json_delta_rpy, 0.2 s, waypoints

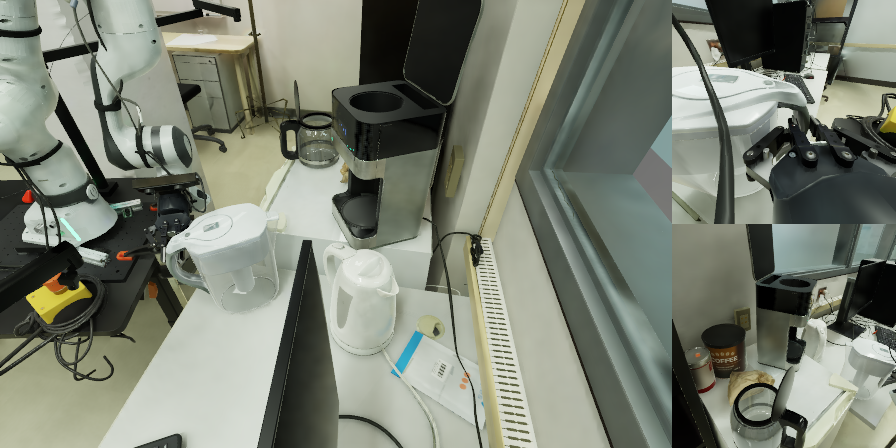R 297 -165 57, 19 -93 -33, -98 -20 0, 25. Camera 669 -717 645, 1 75 -66, 100 -1 0

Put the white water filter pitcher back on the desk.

{"arm": {"grip": 0.05}}
